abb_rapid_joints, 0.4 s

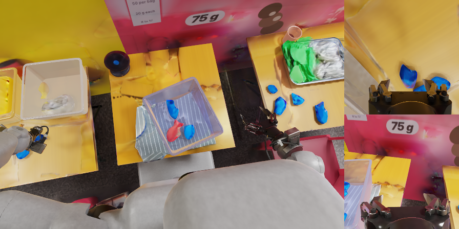R joints -125 68 70 136 30 -27 -25, 295 -331 262, 78 19 -59, 25 -97 1, 88. L joints -51 -27 151 -80 9 -3 15, 353 664 78, 18 29 -94, -84 54 0, 72. Camera 127 26 1129, 23 -3 -97, -15 -99 0
T_ROB_R: MoveAbsJ [-124.8,67.5,70.0,136.3,29.8,-26.7,-24.6], vmax, fine, tool0;
T_ROB_R: g_MoveTo 87.7;
T_ROB_L: MoveAbsJ [-51.1,-27.3,150.7,-80.2,9.2,-2.6,14.9], vmax, fine, tool0;
T_ROB_L: g_MoveTo 72.0;

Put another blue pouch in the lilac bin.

T_ROB_R: g_MoveTo 87.8;
T_ROB_L: MoveAbsJ [-43.1,-27.3,145.2,-74.5,9.8,-3.6,12.5], vmax, fine, tool0;
T_ROB_L: g_MoveTo 72.6;
